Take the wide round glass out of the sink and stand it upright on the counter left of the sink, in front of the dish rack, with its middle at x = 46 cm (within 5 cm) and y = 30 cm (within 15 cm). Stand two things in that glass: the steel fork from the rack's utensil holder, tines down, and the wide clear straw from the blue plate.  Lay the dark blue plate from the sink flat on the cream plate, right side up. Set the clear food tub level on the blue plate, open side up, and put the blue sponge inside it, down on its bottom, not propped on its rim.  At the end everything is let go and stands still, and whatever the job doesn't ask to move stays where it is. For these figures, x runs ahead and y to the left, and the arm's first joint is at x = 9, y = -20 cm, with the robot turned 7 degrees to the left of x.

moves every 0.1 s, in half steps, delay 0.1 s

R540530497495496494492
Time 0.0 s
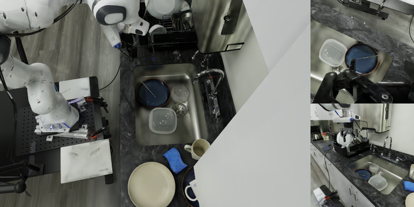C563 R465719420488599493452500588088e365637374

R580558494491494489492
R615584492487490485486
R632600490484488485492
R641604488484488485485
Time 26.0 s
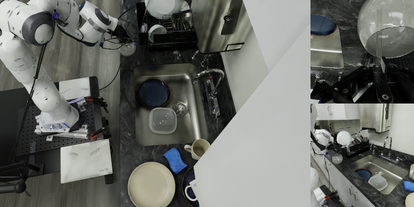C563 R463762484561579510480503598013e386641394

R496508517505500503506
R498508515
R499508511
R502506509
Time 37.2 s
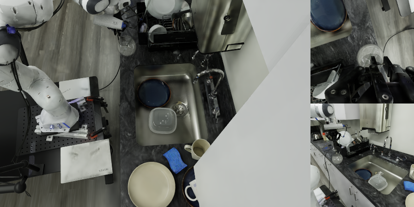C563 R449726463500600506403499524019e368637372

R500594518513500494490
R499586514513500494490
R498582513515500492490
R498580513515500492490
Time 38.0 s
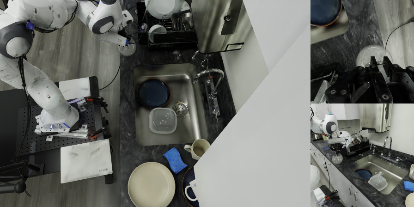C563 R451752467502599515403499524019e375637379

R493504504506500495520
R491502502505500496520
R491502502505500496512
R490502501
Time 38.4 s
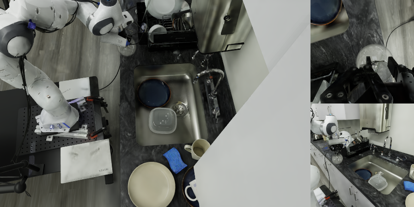C563 R451753468503599516403499524037e375637380

R492500497
R493496495
R498494494
R500494497
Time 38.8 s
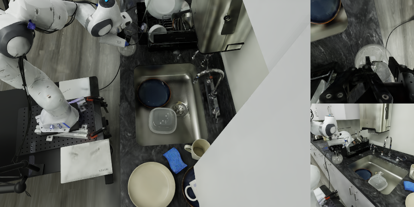C563 R450754468504598517403500524039e375637379

hold
hold
hold
R499474496
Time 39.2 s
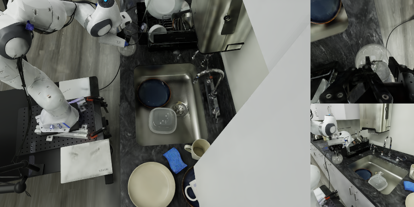C563 R450753468505598518403500524039e374637378

R496446490
R508436467497516503500
R519434443494532505500
R540452415488556508500
R557470392484572509500
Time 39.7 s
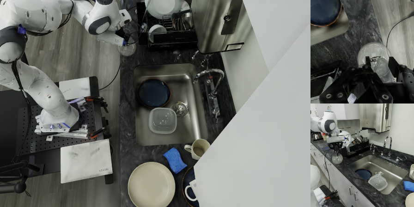C563 R451746464505598519405498532039e370637374

R566484381480582510500
R569494381478586511500
R572506394478588511500
R575518410478590511500
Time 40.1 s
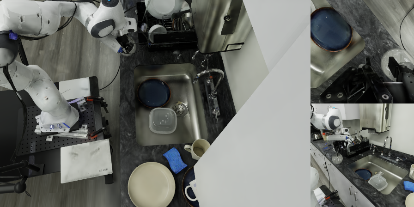C563 R458744450505599512422497562039e367637372

R581538434478590511500
R588558455476590513500
R594574471478590514500
R599584480476588515500
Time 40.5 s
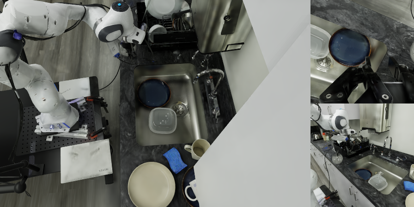C563 R469748437503600503462499593039e373637376

R602588483476588515500
R603588484476588515500
R603586484478590514500
R603586481479590516500
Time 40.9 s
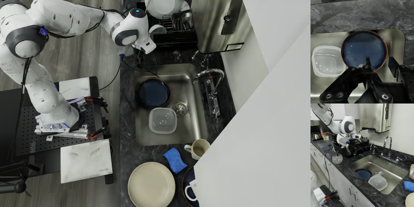C563 R480759435496600496506505600039e389640384

R603586478479590516500
R603586478479590516500
R602588483479590516500
R597592487480590517500
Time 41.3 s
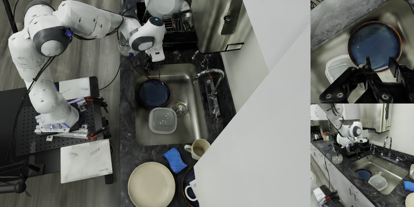C563 R493771431488599492548513587039e406647391

R596606491483590517500
R597620492483590517500
R598638494483590517500
R598652496483592517500
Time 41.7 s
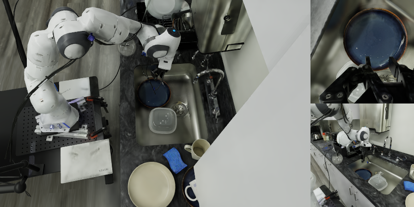C563 R505784429479597493580522556039e421659397

R587644499485580516500
R576630502486568515500
R559598504489550512500
R546570504494538511500
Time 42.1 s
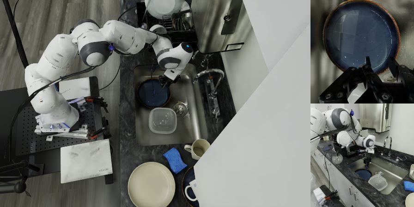C563 R515803427472596496594528521039e435676401

R530540503495524510500
R518522503497516508500
R510512502498510507500
R506510500498508507500
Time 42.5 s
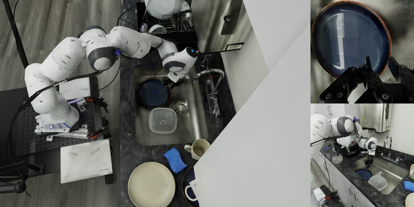C563 R520809428470595497595530510039e439684403

R502510499499506508500
R500512497499506508500
R503512497500504506500
R506510500
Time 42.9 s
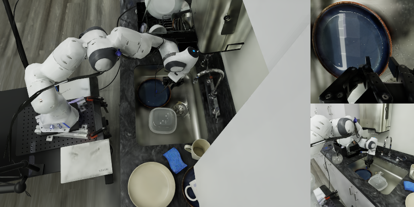C563 R520809428468595497594532508039e440685402

R503506503
R500500506
R498496504
R497494503
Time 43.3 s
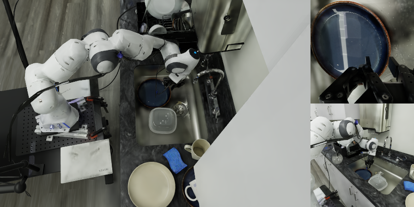C563 R520811428467594498594533507039e441688402

R497496500
R497496497
R497496497
R497496497
R497496497
R496496498
R496496498
R496496498
R496496498
R496498498
R496498498
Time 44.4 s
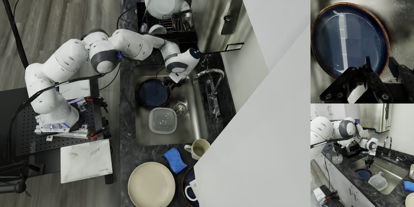C563 R521810428467594498594533507039e441688402

R496500498
R496500498
hold
hold
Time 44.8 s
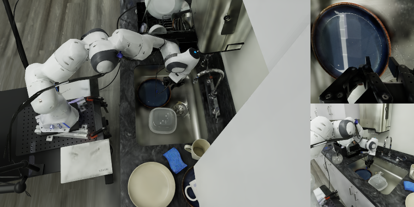C563 R520810428467594498594533507039e441687402

hold
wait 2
R511528501500500506500
R520554501499500511500
R527576503499500517500
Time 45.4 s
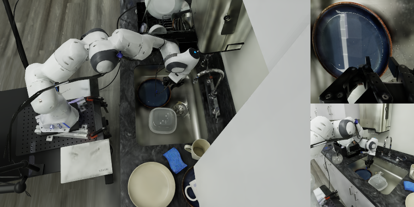C563 R519810428466594498594534507039e441689402

R538594504500500518500
R535590507501502513500
R528580507501502507500
R519564510
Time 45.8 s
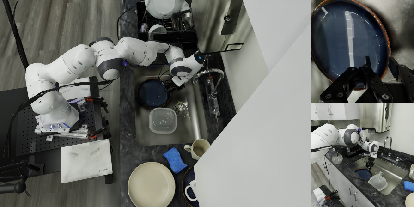C563 R521819427458591497591542507039e446701401

R508556512
R506540513501500502462
R509526513503502500462
R512512511502502499464e503530500
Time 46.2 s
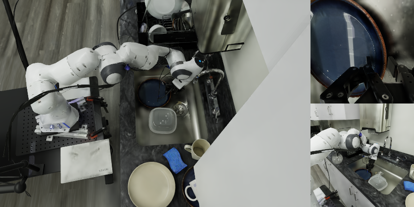C563 R521825427457590496590543507031e447707401

R516514512503502497475
R515520511503502497478
R515520511503502497478
R515520511503502497478
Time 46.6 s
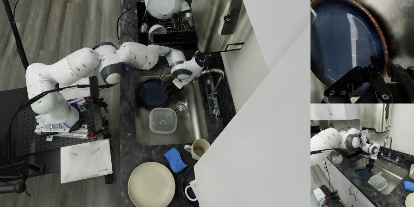C563 R521824427456590496590544507023e447707401

R515520511
R515520511
R515520511
R515520511
R515490511502502493490
R515462511502502493490
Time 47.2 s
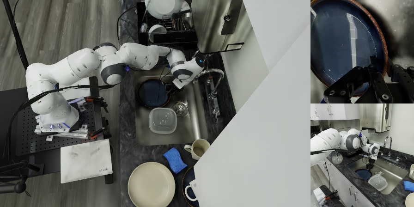C563 R521824427456590497589544507023e447708401

R515434511502502490490
R512410511502502487490
R495386504503498476483
R480370499502494466486
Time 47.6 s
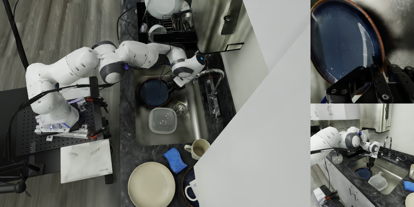C563 R523818428459591498591541507014e446702401

R465354491503484460487
R446340481503476460488
R438332469504464468490
R435328459503456476490
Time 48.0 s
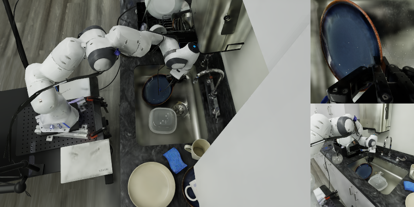C563 R526803430475597499596525511010e439683402

R440342438501450489491
R446360423497446497492
R451386402492446507492
R453406389488446516492
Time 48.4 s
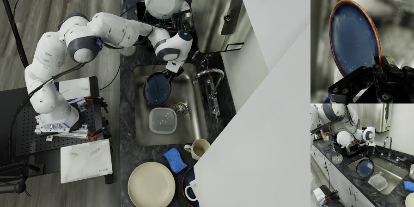C563 R521780424486599494592516536009e426663397

R457416381486446520492
R463420379484446522492
R467420380484446522492
R467418383484446522492
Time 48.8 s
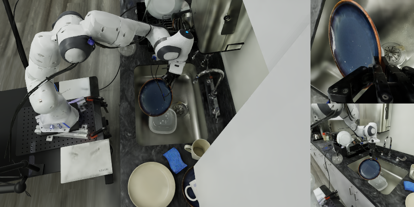C563 R517772410481597484580525554009e423658394

R469418383484446522492
R470420380484448522492
R472432368483454520492
R473444356483460520492
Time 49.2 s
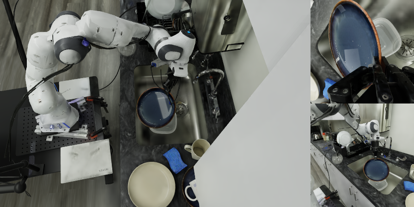C563 R515763391477592469559538571009e421656390

R473458342483466517492
R474468334482468516492
R476472333481470514492
R480474334481470511492
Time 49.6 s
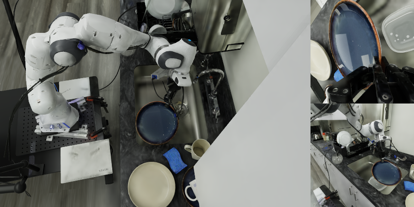C563 R514761369476587457544550575009e420654386

R484476339482470510492
R484476339484470509492
R482478340484470509492
R481480341484470509492
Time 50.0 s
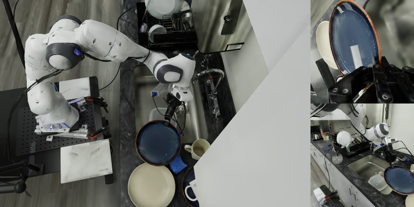C563 R513761344477581445532559574009e420654382

R470490351484472509492
R458500358485474508492
R445514370487478506492
R434522377490480506492
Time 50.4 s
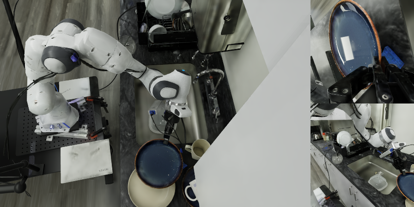C563 R511764321481574436522567571009e420653378

R436520397491482505492
R443514414493484504492
R457500439494486502492
R469490458494490500492
